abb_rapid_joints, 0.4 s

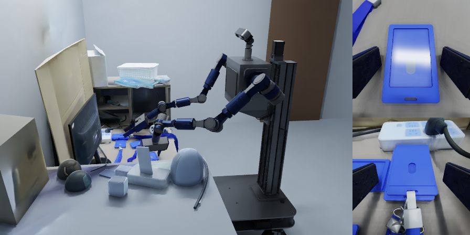R joints -60 104 102 -51 -16 23 -2, 746 -209 44, 84 1 -55, 1 -100 -1, 86. L joints -134 -93 132 -43 -60 59 62, 581 88 19, 12 -61 -78, -98 -18 -1, 78. Camera 614 1772 869, -10 -93 -34, -99 11 0
T_ROB_R: MoveAbsJ [-59.7,104.3,102.4,-50.7,-16.3,22.9,-2.2], vmax, fine, tool0;
T_ROB_R: g_MoveTo 85.9;
T_ROB_L: MoveAbsJ [-134.5,-93.1,132.0,-42.7,-60.1,58.6,62.1], vmax, fine, tool0;
T_ROB_L: g_MoveTo 77.7;

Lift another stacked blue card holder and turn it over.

T_ROB_R: MoveAbsJ [-58.5,104.1,103.3,-47.4,-17.9,20.7,-1.3], vmax, fine, tool0;
T_ROB_L: g_MoveTo 75.7;
